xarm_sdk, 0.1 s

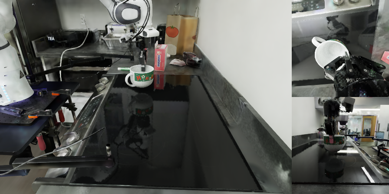R 603 173 103, 0 -3 -100, 11 99 -3, 5. Camera 661 -770 445, -4 88 -48, 100 5 0
arm.set_servo_cartesian([603.0, 173.0, 102.6, -178.4, 0.2, 173.5])
arm.set_gripper_position(54)

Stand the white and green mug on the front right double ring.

arm.set_servo_cartesian([603.9, 157.0, 111.8, -179.8, -0.1, 171.9])
arm.set_gripper_position(1)
